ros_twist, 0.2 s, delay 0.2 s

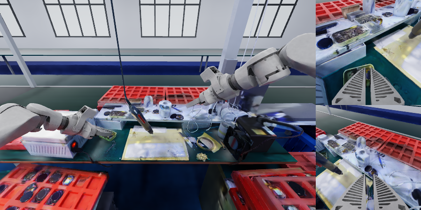R 589 -138 216, 58 40 -71, 57 -82 0, 19. L 580 296 40, 53 -45 -72, -65 -76 0, 11. Base. Camera 42 23 539, 86 0 -51, 0 -100 0

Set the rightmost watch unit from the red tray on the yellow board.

right_twist: {linear: {x: 0.000, y: 0.000, z: 0.000}, angular: {x: 0.00, y: 0.00, z: 0.00}}
right_gripper: {position: 0.020}
left_twist: {linear: {x: -0.151, y: -0.030, z: 0.055}, angular: {x: 0.38, y: 0.42, z: -0.08}}
left_gripper: {position: 0.030}
cmd_vel: {linear: {x: 0.000, y: 0.000}, angular: {z: 0.00}}
